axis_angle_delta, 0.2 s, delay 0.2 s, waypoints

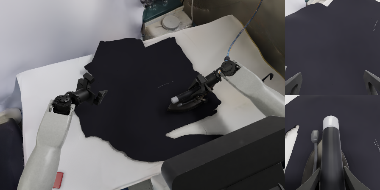R 427 -259 115, -5 83 -56, 100 3 -4, 32. L 594 172 182, 42 -70 -58, -85 -52 1, 89. Camera 174 107 992, 35 -14 -93, -36 -93 0

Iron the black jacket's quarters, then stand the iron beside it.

right position: 3.8 0.1 2.1; rotation: 1.00 -0.05 0.02 1.0; gripper: 0.0
left position: 1.2 -2.4 -0.1; rotation: 0.01 0.00 -1.00 5.7; gripper: 9.0
